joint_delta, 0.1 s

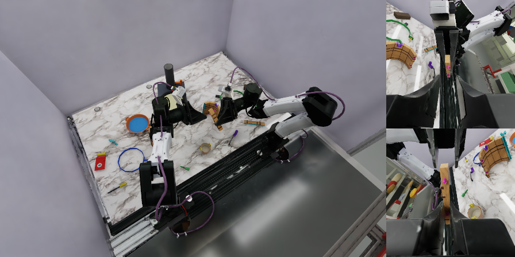R joints 23 66 21 50 -61 41, 183 -52 208, 10 99 4, 78 -5 -62, 10. L joints -28 81 50 23 69 -32, 222 8 256, -11 -99 -5, -78 6 63, 32. Camera -183 311 940, 45 -29 -85, -54 -84 0

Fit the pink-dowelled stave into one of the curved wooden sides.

R500500500500500500490 L487510505518480492501
